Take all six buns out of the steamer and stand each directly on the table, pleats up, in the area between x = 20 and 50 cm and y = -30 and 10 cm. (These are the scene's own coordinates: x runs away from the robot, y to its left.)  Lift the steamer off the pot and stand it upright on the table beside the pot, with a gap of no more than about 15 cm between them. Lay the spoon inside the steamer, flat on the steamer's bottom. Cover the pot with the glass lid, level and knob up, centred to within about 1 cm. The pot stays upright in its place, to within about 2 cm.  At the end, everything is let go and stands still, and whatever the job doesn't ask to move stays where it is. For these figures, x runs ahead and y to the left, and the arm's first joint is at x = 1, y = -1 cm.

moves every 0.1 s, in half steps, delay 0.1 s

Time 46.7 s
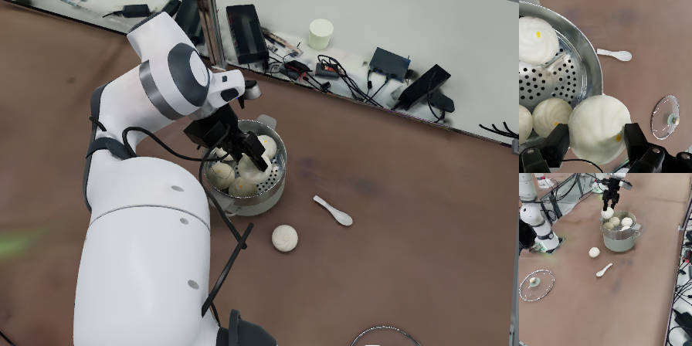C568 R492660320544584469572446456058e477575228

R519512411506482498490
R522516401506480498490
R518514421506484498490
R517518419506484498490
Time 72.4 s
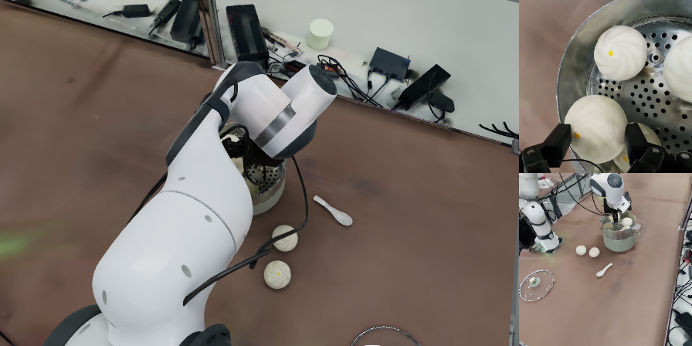C568 R477678331449586491584552515058e469579232

R571408472498500504490e552476474
R570432460
R547456466498500506490
R543472459498498506490
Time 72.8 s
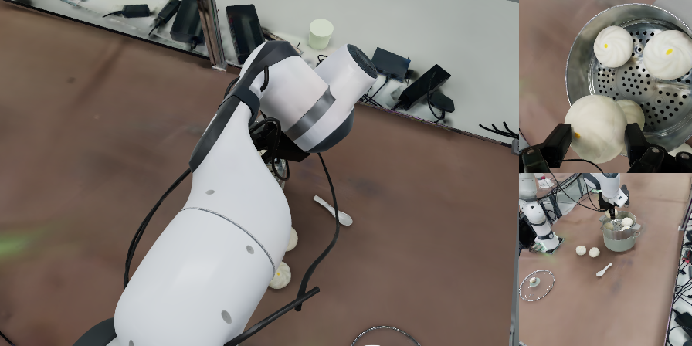C568 R489664327449585492584552515058e476575227

R546486450498496506490
R555494438498496506490
R544494449498496506490
R545498445499496508490
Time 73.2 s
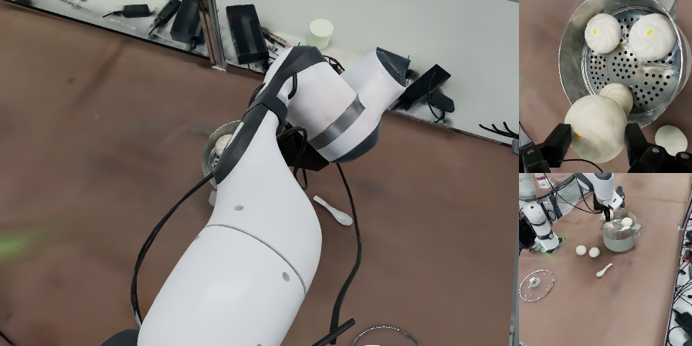C568 R497663320448585491584552513057e480573224

R545500441499494508490
R552506434502494506490
R540504447502494506490e537488469
R540508447503496508490
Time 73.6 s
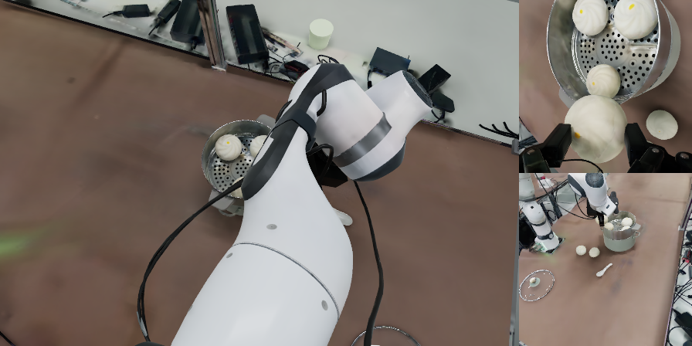C568 R505664311447584490583554512057e484572220

R542512449503496506490
R551520446503496506490
R541516459506498504490
R543522459506498504490
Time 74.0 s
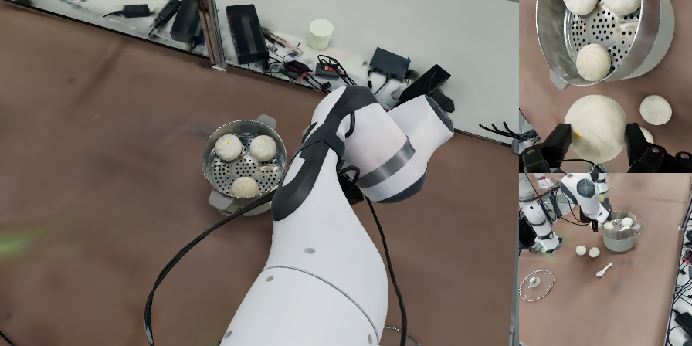C568 R512668302445583488582556513057e489570217

R546528456506498504490
R550534450504498504490
R543528461
R545534462
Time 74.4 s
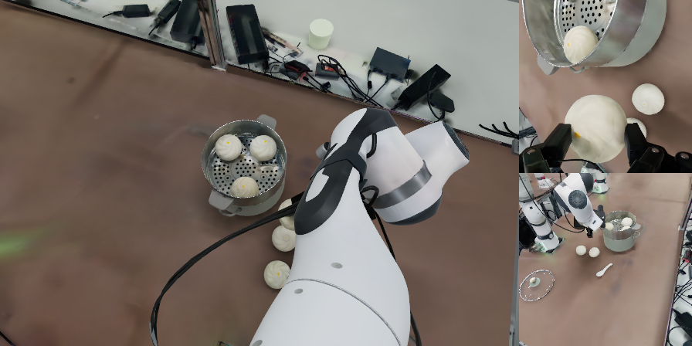C568 R518673295444582489581558513057e491570215

R549540462
R556550454504498500490
R549542464
R553552464
